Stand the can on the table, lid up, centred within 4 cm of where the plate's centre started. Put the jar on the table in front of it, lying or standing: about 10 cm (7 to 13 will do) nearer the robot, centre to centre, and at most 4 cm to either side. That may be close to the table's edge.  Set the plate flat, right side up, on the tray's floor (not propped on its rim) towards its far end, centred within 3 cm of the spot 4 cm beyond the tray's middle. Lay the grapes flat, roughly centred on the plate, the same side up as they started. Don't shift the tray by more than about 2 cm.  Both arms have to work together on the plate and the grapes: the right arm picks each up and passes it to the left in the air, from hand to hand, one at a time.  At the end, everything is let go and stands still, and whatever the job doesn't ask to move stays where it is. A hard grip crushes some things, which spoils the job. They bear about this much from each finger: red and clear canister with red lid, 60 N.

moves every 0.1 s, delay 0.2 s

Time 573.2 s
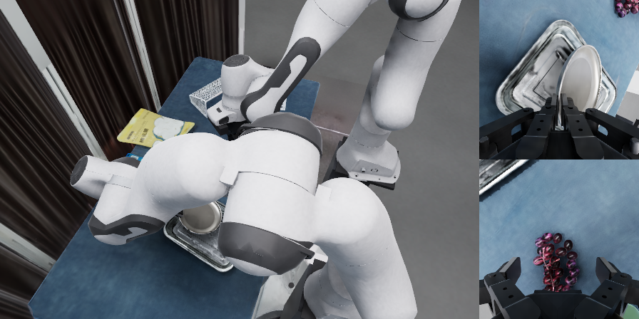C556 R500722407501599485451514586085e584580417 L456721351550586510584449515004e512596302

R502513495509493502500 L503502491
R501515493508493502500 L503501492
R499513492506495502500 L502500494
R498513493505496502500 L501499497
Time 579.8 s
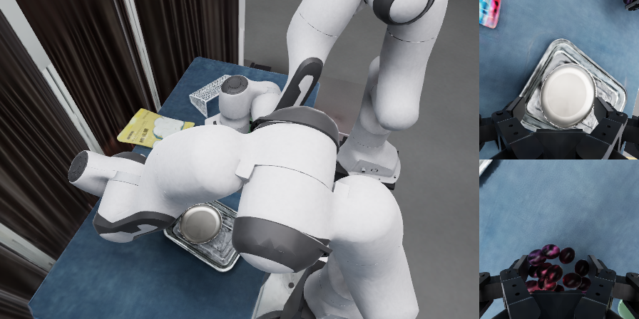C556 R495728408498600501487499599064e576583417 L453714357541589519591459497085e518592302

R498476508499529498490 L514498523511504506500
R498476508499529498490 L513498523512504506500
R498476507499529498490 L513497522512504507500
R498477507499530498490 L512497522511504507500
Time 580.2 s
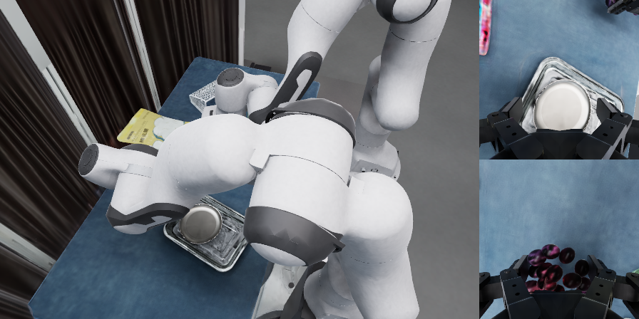C556 R493724411499600501516499599064e578582417 L457712364539589525592463489085e521589303

R497477507498530498490 L512496521511504507500
R496479508498530498490 L512496521510504507500
R496481509498530499490 L512496521510504507500
R495483510498530499490 L511496521510503507500
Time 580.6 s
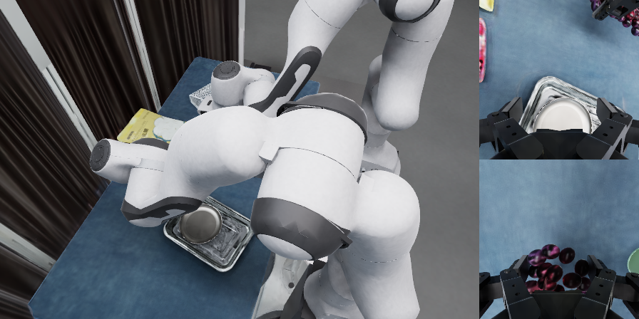C556 R491720414499600501544499590064e579582418 L461711372536588531593468482085e524587305

R495485510498530498490 L511496521511503507500
R495486511498529498490 L511497521511503507500
R494486511498529498490 L511497520510504507500
R493488510498529498490 L511497519510504507500
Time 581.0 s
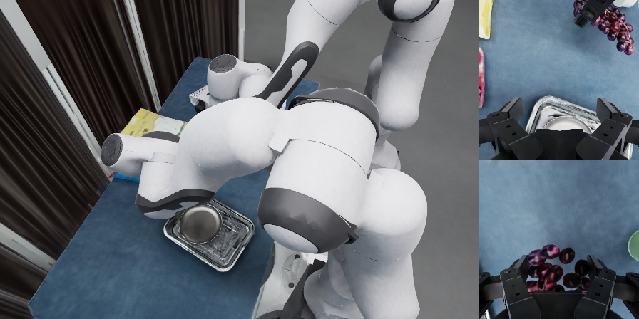C556 R488718417498600502568500573064e580582418 L464709379534586537593474475085e527586306

R492489510498530498490 L510497520510503508500
R492490510498530498490 L510497520510503508500
R491490510497530498490 L510497519509503508500
R491491510497529497490 L510497519509503507500
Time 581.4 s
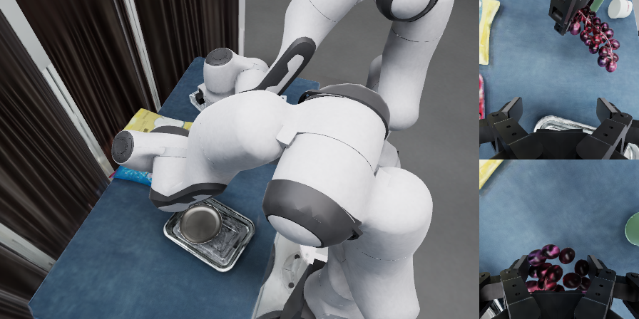C556 R485716421498600502587501550064e579582419 L467707387531584543593481469085e529585307

R491491510497529497490 L509496519509503507500
R491491509497528498490 L508497518509503507500
R492491507497526498490 L507498516508503507500
R494492505497521498490 L505499512507502506500
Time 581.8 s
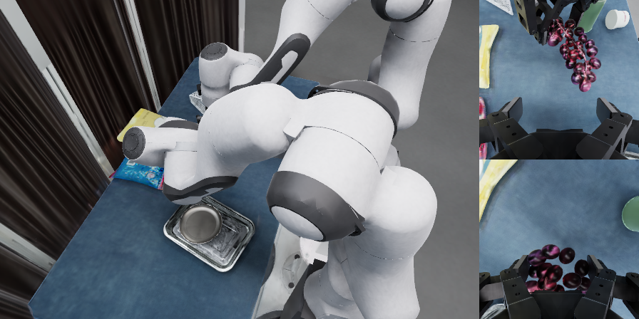C556 R482714425498600502597501523064e578582420 L471705394530582549592488464085e531584308

R496492503497516497490 L504500510506501506500
R498493501497512497490 L503500507505500505500
R499493500497510498490 L503500506505500505500
R499494499497509498490 L502500506504500505500
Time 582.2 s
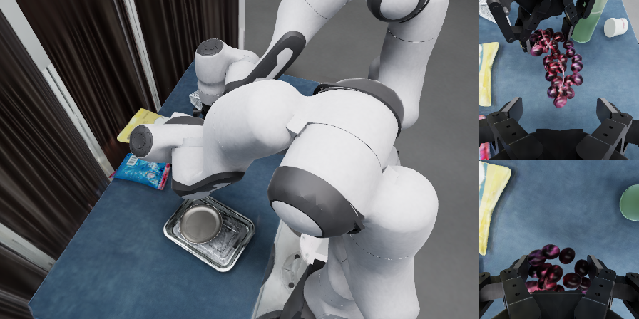C556 R480714427499600502600501505064e576583420 L473704398529580553592493460085e532584309

R500494499497507498490 L501501504504500505500
R501494498497505498490 L501501503503500505500
R501494498497504498490 L501502503503500504500
R502494497497503498490 L500502501503499504500
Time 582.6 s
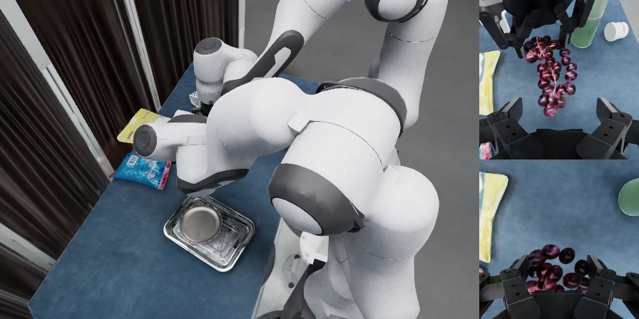C556 R479714428498600502600502498064e576583420 L474703401528579555591496459085e532584309

R502494497498502498490 L499502500502499503500
R502494497498501498490 L499503499502499503500
R501494497 L498503498501499503500
R501495498 L498503498501499503500
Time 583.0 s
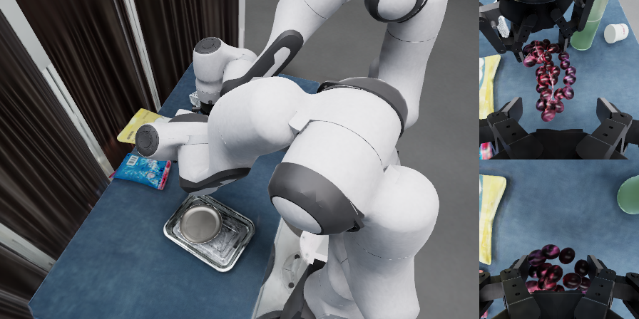C556 R479713428499600501600501496064e576583420 L474703402528578555591497458085e532584309

R501496498 L498503498501498503500
R502497499 L499502498
R502498499 L500501497
R502498500 L500500497
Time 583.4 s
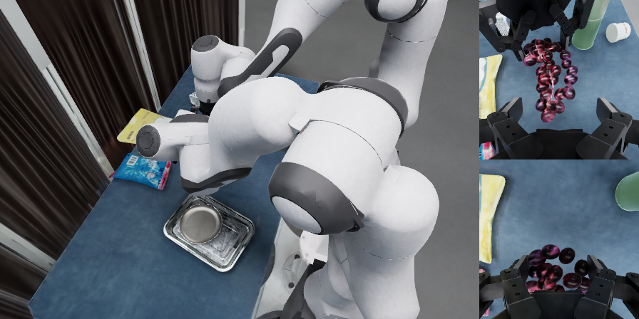C556 R479713428500600500600500495064e576583420 L474704402526578556591499459085e532584310

R502499500 L499499498
R502499500
R502500500
R502500500
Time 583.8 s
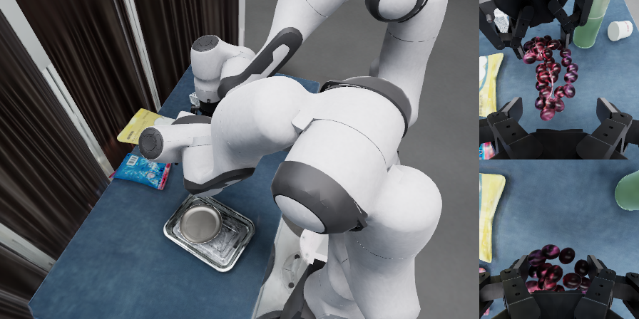C556 R479712427500600500600500495064e576583420 L474704401525579556591500460085e533584310

R502501500
R502501500
R502501500
R502500500
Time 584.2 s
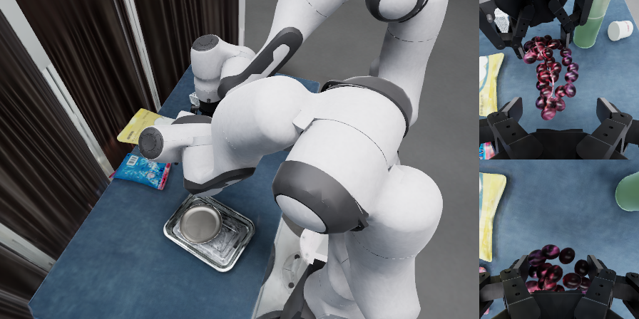C556 R479712427500600500600500496064e576583420 L474704401525579556591500460085e533584310

hold
hold
hold
hold
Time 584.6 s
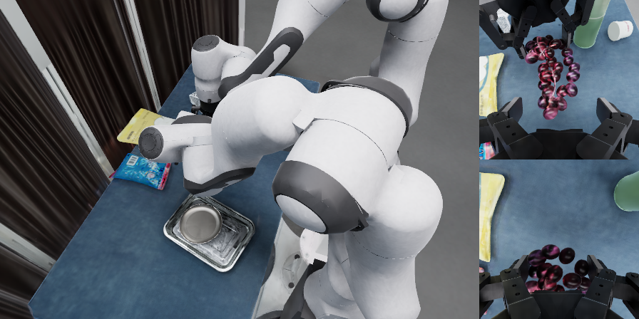C556 R480712427500600500600500496064e576583420 L474704401525579556591500460085e533584310

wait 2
L502503504
L503505508
L507512516
L510518524
L512522527
